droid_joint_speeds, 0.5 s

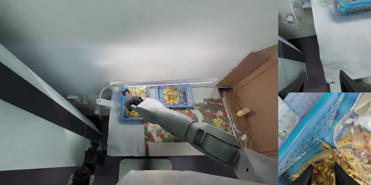R joints -28 -8 69 57 -46 -36 -14, 531 128 66, 35 28 -89, 62 -79 0, 32. L joints -50 10 5 -113 3 23 10, 230 274 152, 63 -11 -77, -16 -99 0, 49. Torso joints -45. Base. Head 0 63. Camera 160 61 979, 45 0 -89, 1 -100 0

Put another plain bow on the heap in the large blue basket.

[0.07, -0.37, 0.03, 0.62, 0.02, -0.11, 0.01, 0.51, 0.00, 0.00, 0.00, 0.00, 0.00, 0.00, 0.00, 0.45, 0.000, 0.000, 0.000, 0.002, 0.00, 0.00]
